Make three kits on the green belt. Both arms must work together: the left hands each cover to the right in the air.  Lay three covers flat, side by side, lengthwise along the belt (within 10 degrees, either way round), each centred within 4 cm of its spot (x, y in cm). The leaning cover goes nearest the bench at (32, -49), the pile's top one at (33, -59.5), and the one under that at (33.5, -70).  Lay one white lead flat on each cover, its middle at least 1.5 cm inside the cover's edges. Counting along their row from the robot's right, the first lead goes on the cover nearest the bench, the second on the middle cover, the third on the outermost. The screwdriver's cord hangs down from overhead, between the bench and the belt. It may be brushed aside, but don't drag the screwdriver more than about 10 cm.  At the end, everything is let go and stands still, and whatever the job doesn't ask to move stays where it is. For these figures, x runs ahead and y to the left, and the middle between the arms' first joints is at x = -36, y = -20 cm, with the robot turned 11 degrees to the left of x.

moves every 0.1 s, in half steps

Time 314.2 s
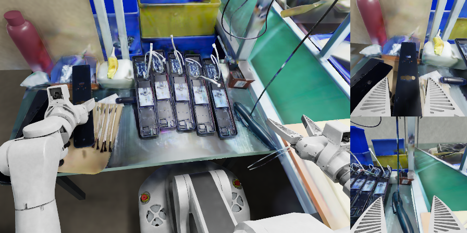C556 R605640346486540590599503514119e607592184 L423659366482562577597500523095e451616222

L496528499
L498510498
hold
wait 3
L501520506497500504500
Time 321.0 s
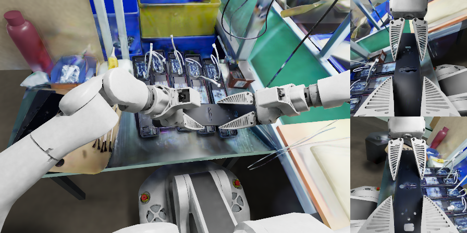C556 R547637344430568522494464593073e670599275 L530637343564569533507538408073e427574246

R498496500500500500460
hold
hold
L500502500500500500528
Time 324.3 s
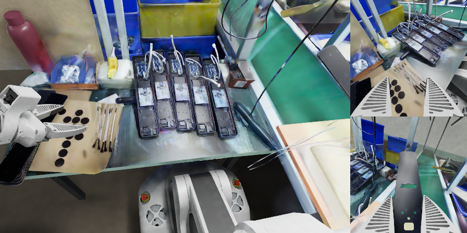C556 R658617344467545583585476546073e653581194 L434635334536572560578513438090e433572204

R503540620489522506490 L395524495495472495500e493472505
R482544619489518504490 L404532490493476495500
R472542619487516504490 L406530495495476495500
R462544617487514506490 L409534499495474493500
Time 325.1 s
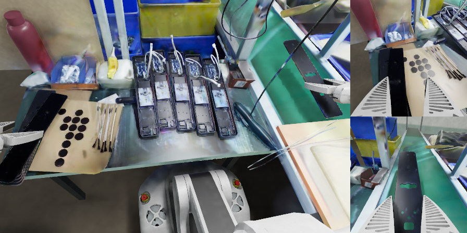C556 R647642391486561578597494522073e676592245 L393652332517574565596502473090e430569212

R446544605486512502490e508490649 L440550510498482498500
R444550594486512502490e501474644 L459544516502488498500
R450540597488512502490 L471540514502492498500
R467532576490508500490 L484532512
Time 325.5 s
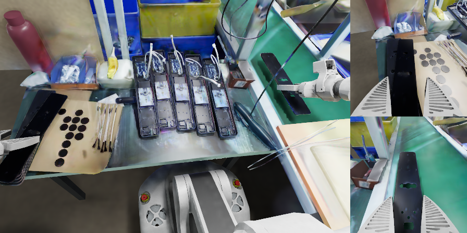C556 R634662403488573567599501516073e676588270 L385664333513575565598501480090e429571218

R487524565494506499490e478512582 L494526511
R501514553e469560541 L499512508
R488514538e468568519 L499500506
R490512514 L501498504
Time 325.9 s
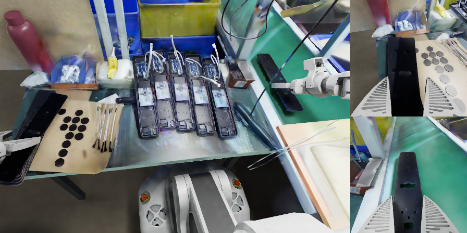C556 R634667410491574567599501513073e673593278 L384666333512575565598501480090e429572220

R494508499 Le502510498
Le502510498
hold
hold
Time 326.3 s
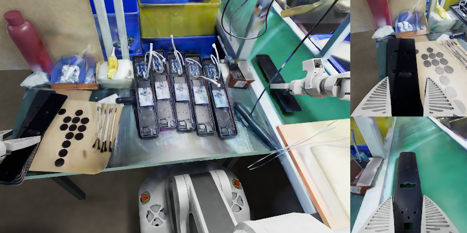C556 R633668410490574566599501513073e672594278 L384666334512574566598501481090e429573219

hold
hold
hold
hold
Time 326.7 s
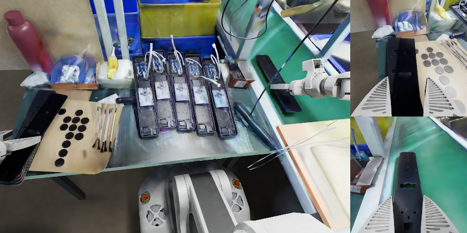C556 R633668410490574566599501513073e672594278 L385666334512574566598501481090e429573219

hold
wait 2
R500502502 L500504502
L499508504
R498504498 L497506508
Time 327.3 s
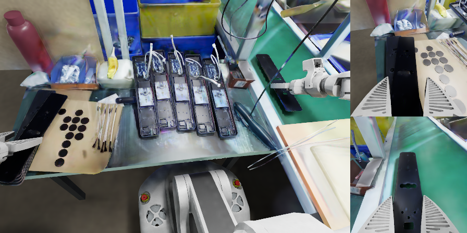C556 R633668411490574567599501513072e672594278 L385667334513575565598500481090e429574220

R498506498e484532497 L494502511
R500506498e480538497 L494500513
R495514493 L496500513
R502504498 L496500512
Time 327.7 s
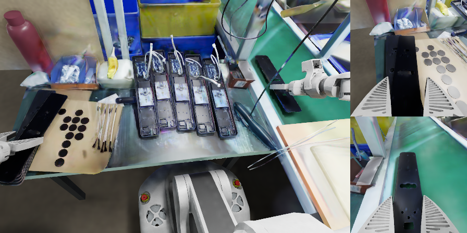C556 R633669410490574566599501514072e670598278 L385669335513575565598500481090e428575222

L496498510
R504502503 L496500510
R503504505e484528499 L497502508e502514502
R502508502e484528499 L497502506e502516500
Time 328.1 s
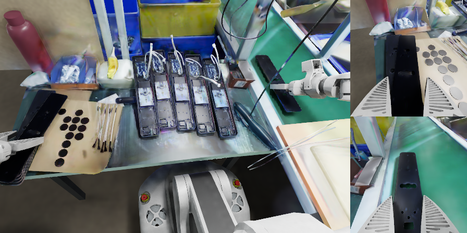C556 R633669411490574567599501513072e669600278 L384670336512575565598501480090e429576223

R498512498 L499506504
R502510498 L500508502
R504510499 L498504502
R502508500 L496504501
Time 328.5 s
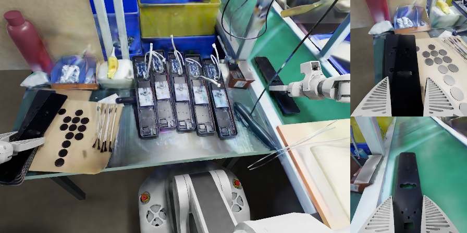C556 R633671410490574566599501514072e668602277 L385672336513574566598500481090e429577223

R502506502 L496504501
R502504502 L496504501
R500500500 L500500500
hold
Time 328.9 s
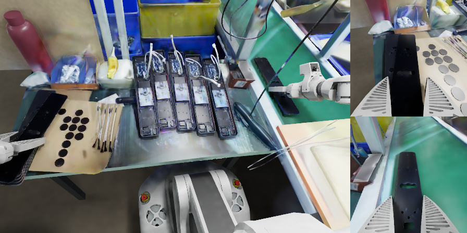C556 R633672410490574566599501514072e668602277 L385673336513574566598501480090e429578223

hold
hold
R502498502
hold
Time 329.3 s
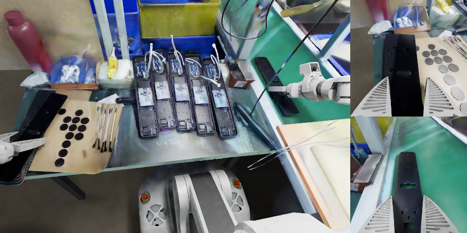C556 R632672410490574566599501513072e668603277 L385673336513574566598501480090e429578223

hold
R502500500498500500517 L498500502500500500460
R502500500498500500517 L498500502500500500460
R500498502500500500516 L504500501500502498460
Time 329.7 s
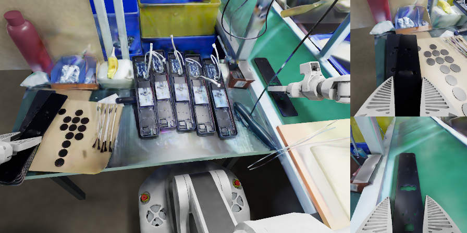C556 R633672410490574566599501513086e668603277 L384672336512574566598501481068e429577223

R498504498 L506500499500502498460
R498480498 L506480499498502500460
R498458498 L506458501498502500460
R500434486504496499500 L512436502
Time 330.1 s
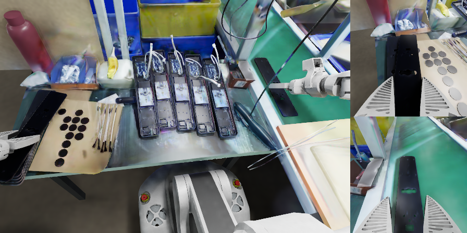C556 R633667410490574566599501513088e668601278 L384669336512575565598501481068e429576222

R501426470509492497500 L523426498502504500490
R504426442511486494500e521488433 L557428489502514502490
R502424425511484494500e512506417 L580436483502522502490
R503440405507484495500 L599452480501530504490
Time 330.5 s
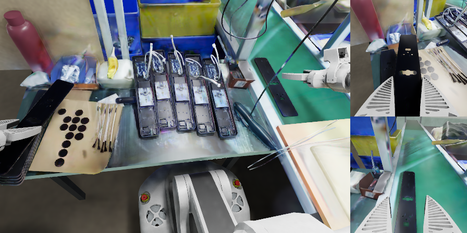C556 R634641403486565575597496522088e673598264 L396650335518573566595504470068e430571213

R503440405509482497500 L606458481503532507490
R504442401511482498516 L614464484507536507490
R503442397512482498516 L616470487507536507490
R491446393514480500508 L615474491507536507490
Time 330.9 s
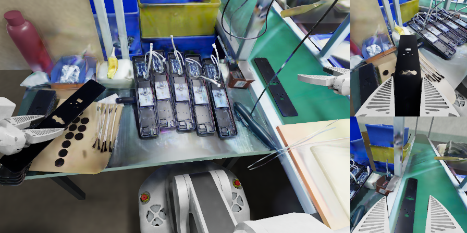C556 R635624385477556580593490534102e671599243 L419643332530572563585510448068e432571205

R486448390516478503500 L619476491507538507490e503480482
R470454390518476503500 L619478493509538508490e500474488
R460462388518476503500 L625484494507540507490
R443476391519476505500 L624484500507540507490
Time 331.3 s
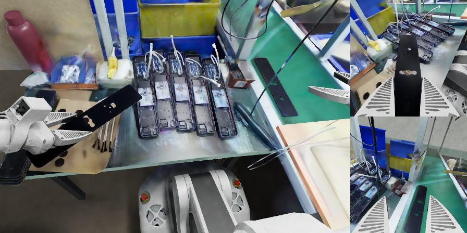C556 R627614363461544581586485549102e662598215 L442639331542571556567517428068e433568203

R432486398519476505500 L623482502509538508490
R415500411517476505500 L623488502509538506490
R407510422515474505500 L623490504509538506490e488476524
R397516436512474502500 L620488512511536508490e486472534
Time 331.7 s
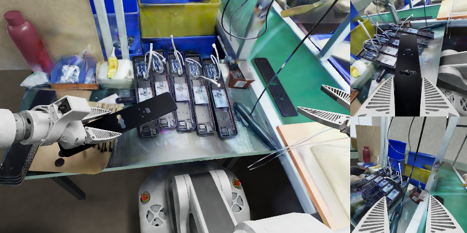C556 R609615346445533577576481563102e646596197 L466637332552570548546524415068e431565207

R393524448510474502500 L626492509509536506490
R385528461508470499500 L628492509510534504490
R385532473507470497500 L625488515512532504490
R381532486506466491500 L625488519510530504490
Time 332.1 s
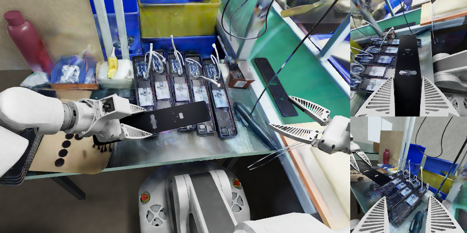C556 R585621338431531565561477576102e645597198 L491637334560570540525531408068e428561217

R381530499504464487500 L625490519510528504490
R393528509501464482500e573550611 L624490522510524504490e493470582
R407524513500464476500e577548638 L624490522508522501490
R422516518501466472500 L608484532508516501490
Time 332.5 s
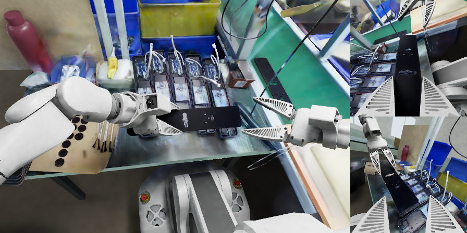C556 R566627339422539549540472587102e658604215 L512638337564569534512535407068e427555232

R434508518501466470500 L600486531508512503490
R447502514503468470500 L587466549512506502490e488552571
R461502516504470466500 L586454555514504502490e490584571
R471500514504474466500 L570452552514504502490e493582558
